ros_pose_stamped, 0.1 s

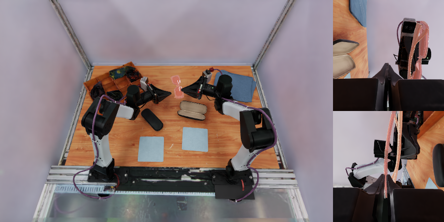R 366 -68 229, 36 93 -2, 9 -6 -99, 5. L 393 11 163, 52 -85 -3, 3 -1 100, 0. Camera -183 -6 952, 51 3 -86, 2 -100 -2
right_pose: {position: {x: 0.3662, y: -0.0682, z: 0.2292}, orientation: {x: -0.709, y: 0.093, z: -0.167, w: 0.678}}
right_gripper: {position: 0.0045}
left_pose: {position: {x: 0.3933, y: 0.0115, z: 0.1634}, orientation: {x: 0.688, y: 0.200, z: 0.184, w: 0.673}}
left_gripper: {position: 0.0000}

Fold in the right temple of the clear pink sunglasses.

right_gripper: {position: 0.0000}
left_pose: {position: {x: 0.3865, y: 0.0226, z: 0.1541}, orientation: {x: 0.688, y: 0.199, z: 0.182, w: 0.674}}
